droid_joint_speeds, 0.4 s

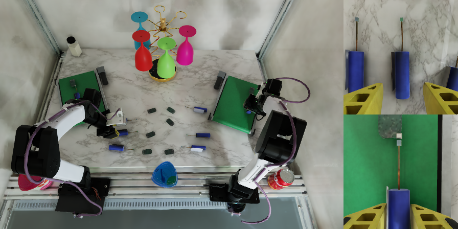R joints -17 99 62 -25 -11 6, 394 -405 64, 50 3 -87, -31 -93 -21, 22. L joints -3 82 44 -44 27 72, 239 206 58, 9 -48 -87, -98 -19 1, 40. Camera -175 -30 946, 49 0 -87, 4 -100 3

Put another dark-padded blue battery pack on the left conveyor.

[-0.01, -0.01, 0.00, -0.01, -0.02, -0.01, 1.00, 0.00, 0.00, 0.00, 0.00, 0.00, 0.00, 0.57]
